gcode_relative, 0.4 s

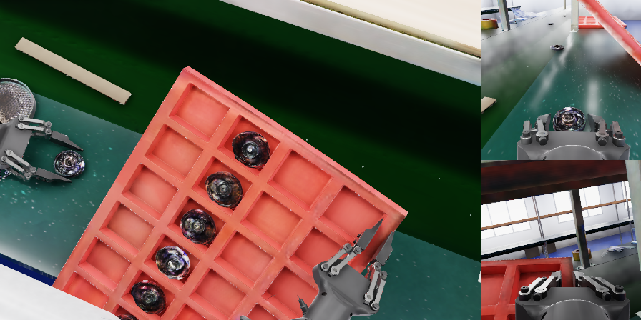R 382 -285 194, 97 -22 -6, -23 -95 -19, 19. L 364 232 9, 17 -89 -42, -98 -19 0, 61. Camera 38 -222 984, 41 17 -90, 39 -92 0

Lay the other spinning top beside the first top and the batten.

T1 G91 G1 X4.1 Y-1.0 Z8.6 A0.1 B-1.0 C0.0 S0.0
T2 G91 G1 X0.6 Y-2.2 Z23.1 A0.0 B0.0 C0.0 S61.9
